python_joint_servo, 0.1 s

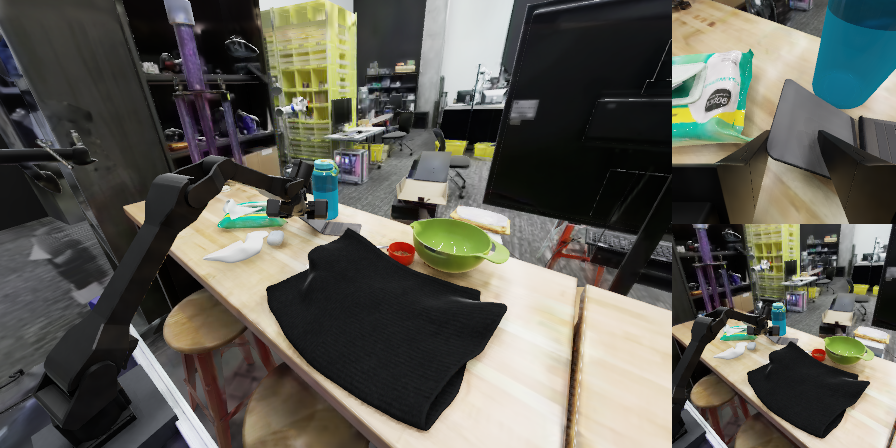R joints 10 139 108 -13 -22 -15, 605 174 61, 60 49 -63, 59 -80 -5, 43. Camera 48 -406 434, 70 54 -46, 60 -80 -2
arm.servo_j([0.178, 2.418, 1.888, -0.220, -0.379, -0.264])
arm.gripper.move(0.043)

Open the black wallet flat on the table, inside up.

arm.servo_j([0.189, 2.421, 1.886, -0.229, -0.370, -0.250])
arm.gripper.move(0.042)
